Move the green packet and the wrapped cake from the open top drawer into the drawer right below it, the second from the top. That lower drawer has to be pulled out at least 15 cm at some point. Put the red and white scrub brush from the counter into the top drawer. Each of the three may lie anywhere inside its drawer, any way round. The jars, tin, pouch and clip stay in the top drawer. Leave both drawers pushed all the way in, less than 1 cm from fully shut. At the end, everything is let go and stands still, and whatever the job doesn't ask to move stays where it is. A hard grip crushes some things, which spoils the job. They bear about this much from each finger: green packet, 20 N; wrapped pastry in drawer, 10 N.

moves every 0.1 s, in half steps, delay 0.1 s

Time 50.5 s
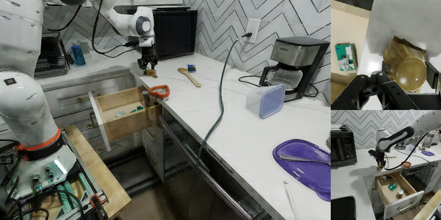C534 R477598497501600500573499568055e425489398

hold
R500502498498500502521
R500502500498500502521
R500502500498500502519
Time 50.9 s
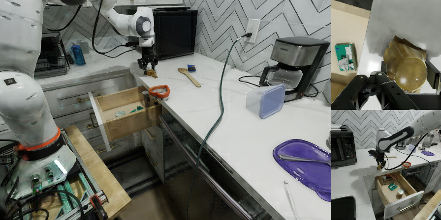C534 R478598497501600500573499568062e425489398

R498498500500500500509
R498494500
R498492498
R498492498
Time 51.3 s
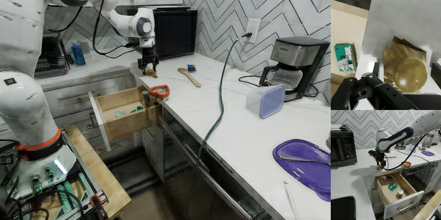C534 R478599497500600500573500568076e425489398

R496494496
R496496496
R496496496
R496496496
R496496494
R493454489
R489412483
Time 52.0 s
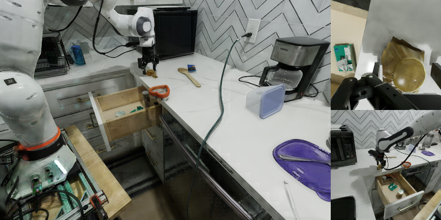C534 R478598498501600501573499568076e425489398

R471414460498498502500
R454432441
R437462425502496504500
R444490438502496504500
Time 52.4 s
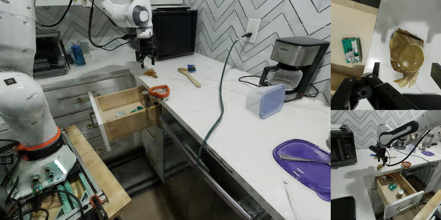C534 R476586493502600499573499568076e420484393

R442510434502494504494
R442522434506494504494
R437532429506494502495
R452526447508494503500
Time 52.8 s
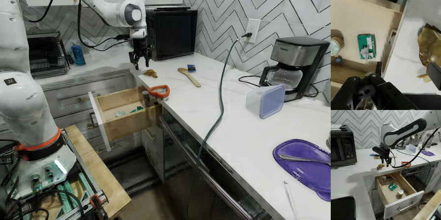C534 R468586483502600497573501569070e414479386

R454534447508494503500
R453542449508494503500
R450556444508494503500
R461544457508494503500
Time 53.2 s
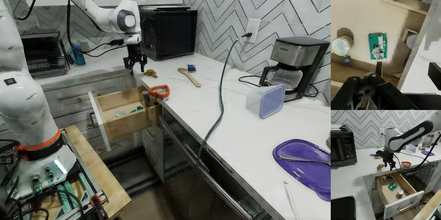C534 R462592475502600497572501570069e409476381

R463550461506494502500
R464556463508494503500
R463568459508494503500
R468554470508496503500
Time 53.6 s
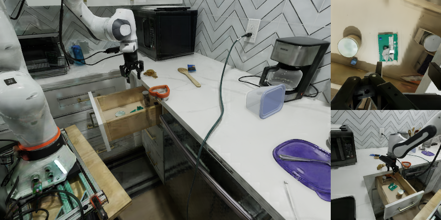C534 R457600468502600497571501571069e407475379

R474558472506496502500
R478564474506496502500
R478576474506496502500
R483564483506496502500
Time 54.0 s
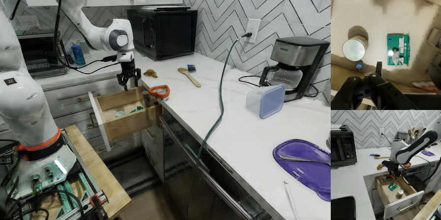C534 R454609462501600498570501571069e407475379

R491572485506494502500
R501580490506494502500
R505592486504494500500
R509576491
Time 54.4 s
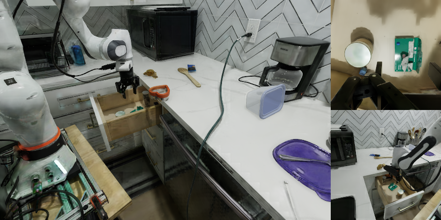C534 R451619459501600499570501572069e410476382

R518574499
R526566508
R529560512
R529556516
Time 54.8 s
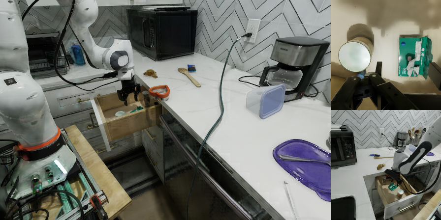C534 R453629456500600498569501573069e415479386

R527550518
R523538520
R523530522
R524522524
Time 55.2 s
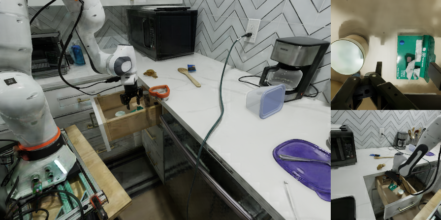C534 R455635456500600498569501573069e419482390

R526518526
R526516526
R526516524
R525518522
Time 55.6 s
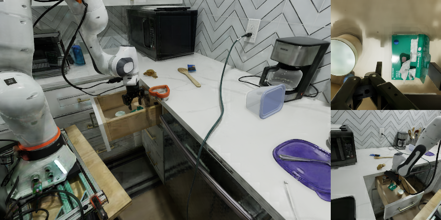C534 R458636458500600499569501572069e421484392

R521516517
R515514515
R513512513
R511510513
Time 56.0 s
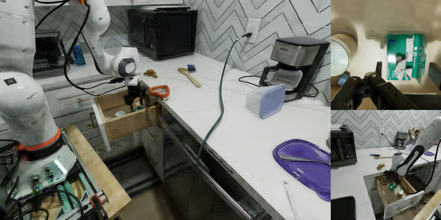C534 R459637459500600499569500572069e422485393

R509510511
R509510511
R509508509
R507508509
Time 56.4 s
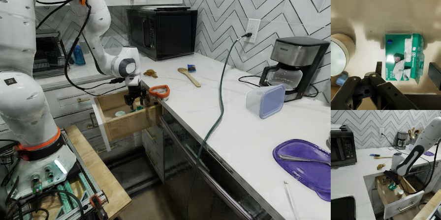C534 R460637459501600499569500573069e422485393

R504504504
hold
hold
hold
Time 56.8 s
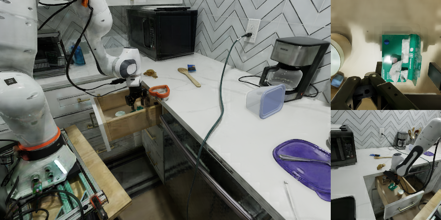C534 R461638460501600500568500573069e423486394

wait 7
R502504496
R505512492
R503536492
R499560492
R495570492
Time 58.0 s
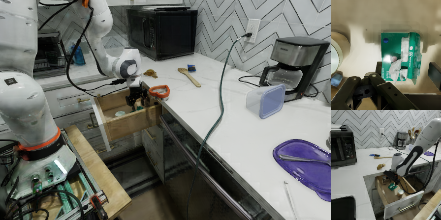C534 R461639460501600500568499573069e424487395

R492570493
R490554493
R488536493
R492522497
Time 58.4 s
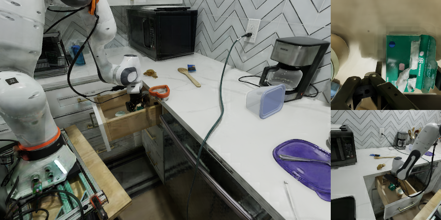C534 R460648458501600500567500574069e427490399

R494514498
R496510498
R496508498
R496508498
R496510498
R496508498500502502480
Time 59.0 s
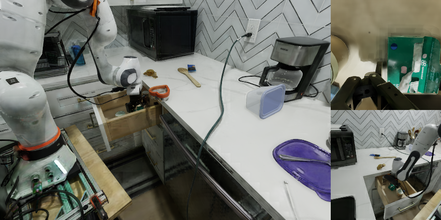C534 R460649458501600500567500574069e427491400

R496506498500502502480
R498504500500502502482
R496504498498502502492
R494506496
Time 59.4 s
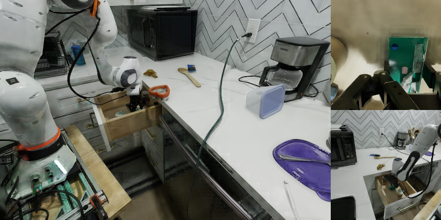C534 R460649458501600501568499574050e427491400

R494506496
R494506496
R494506496
R494506496
R494506496
R494506496
R494496496
R494486496
R494458496
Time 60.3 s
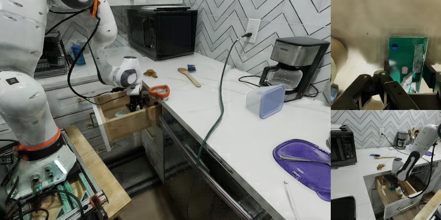C534 R460649458501600501568499573050e427491400

R496430496
R500432498
R506436502
R504450502
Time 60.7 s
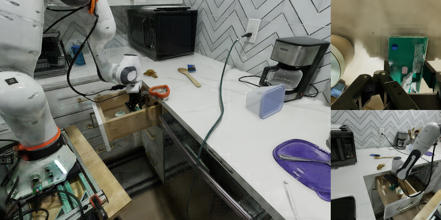C534 R459646457500600498568502573050e426490398

R502462502
R502470502
R502470504
R504472504
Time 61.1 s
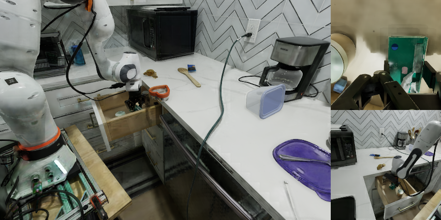C534 R459643457500600498568502573050e425488396

R502478502
R502488498
R500496498
hold
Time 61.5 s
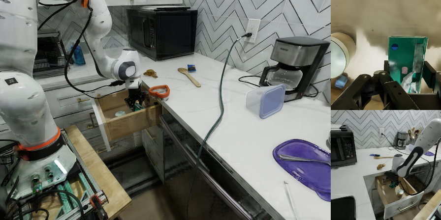C534 R460640458500600500568500573050e423486395

R500506500
R500506502
R502504504
R502504504
R502504504
R502504504
R502504504
R502504504
R483466491502500498500
R465426480
R470382474502502496500
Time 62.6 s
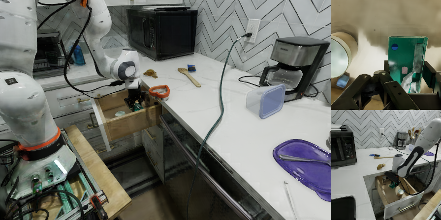C534 R459639457500600500568500573050e422485393

R482348469500504496500
R508330468500508494500
R526328472500510496500
R542338477500510496500
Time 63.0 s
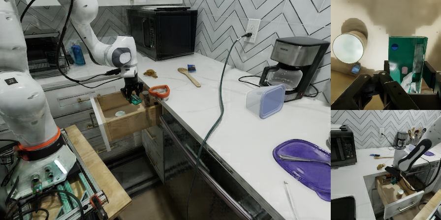C534 R458621457501600500570500571050e412477383

R553350484500510498500
R578372499500506500500
R599392513
R607426521500498502500
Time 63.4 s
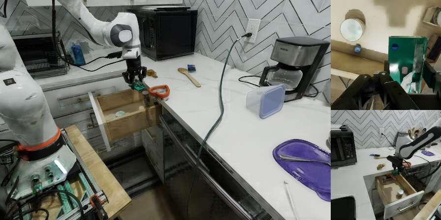C534 R466599455502600500573498569050e405473373

R606454527498494502500
R602476533498494504500
R574494527498496504500
R578506529498496504500
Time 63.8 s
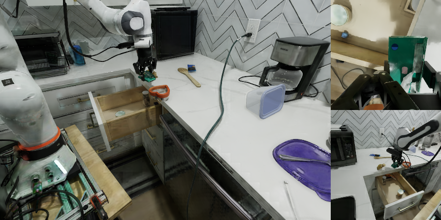C534 R480590458502600501571498570050e408474374

R580510528498494502500
R584510528498494502500
R577508523
R559520518
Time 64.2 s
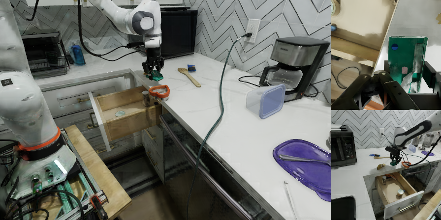C534 R490590462501600501569499573050e415477380

R541530513
R528534508
R522532506
R522526506
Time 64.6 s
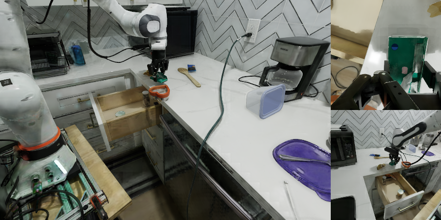C534 R494594463499600500568501573050e420479383

R524520506
R524520506
R522520506
R522522506
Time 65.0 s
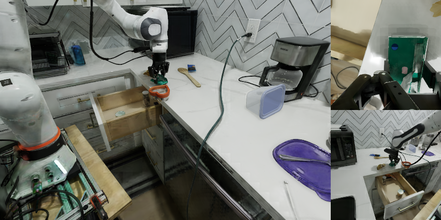C534 R494597463498600499568502573050e422481385

R520518503
R520514503
R518508503
R518504503
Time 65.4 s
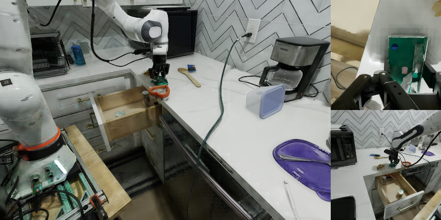C534 R495600463498600499568502573050e422481386

R518502503
R518502503
R514504501
R510504501
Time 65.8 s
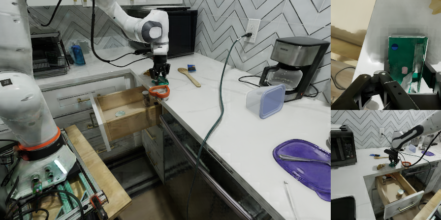C534 R496600464499600500569501573050e423481386

R504502502
hold
hold
hold
